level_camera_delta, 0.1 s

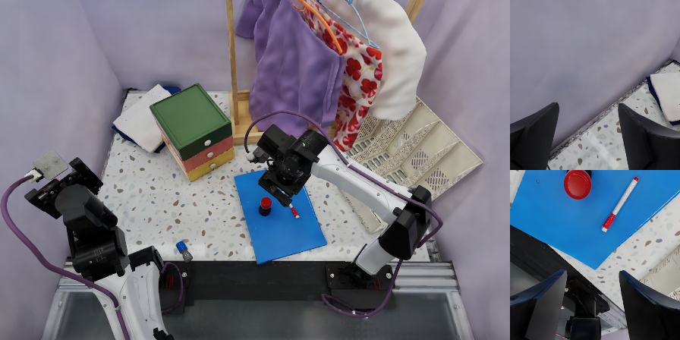R 96 781 358, -16 98 13, 59 -1 80, 60. L -440 609 313, -77 4 64, 64 2 77, 66. Camera 968, 0 87 49, 100 0 0

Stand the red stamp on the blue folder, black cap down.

R518486497504505508501 L500500500500500500501
